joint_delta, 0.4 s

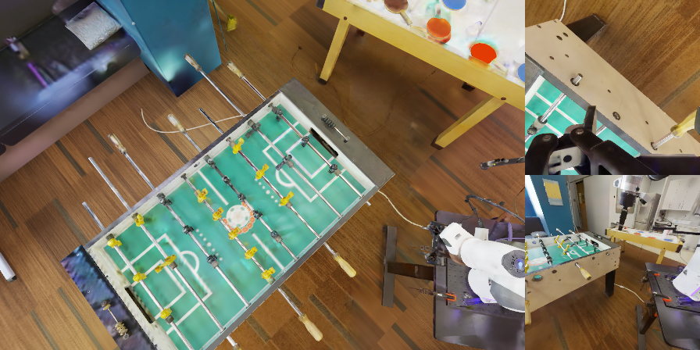R joints -6 -22 -4 -142 -12 129 -6, 449 -110 354, 14 -16 -98, -1 99 -17, 88. Camera 1045 -2 1396, 4 -25 -97, -99 -16 0

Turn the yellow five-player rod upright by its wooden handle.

R518546548520454498501500
